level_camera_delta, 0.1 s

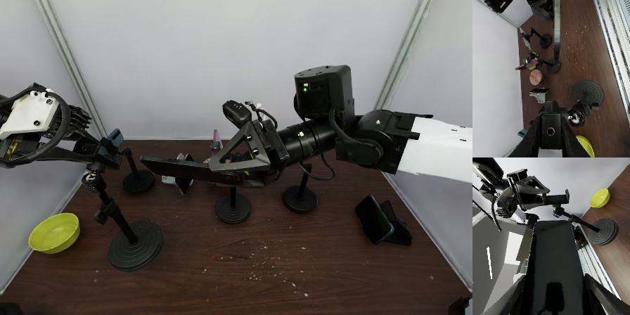R -23 231 248, -93 19 -31, 2 88 48, 71. L -226 207 270, 55 75 37, -13 52 -84, 25. Camera 583, 0 63 77, 100 0 0

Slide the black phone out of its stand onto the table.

R499506501500500499460 L498501501500499500475
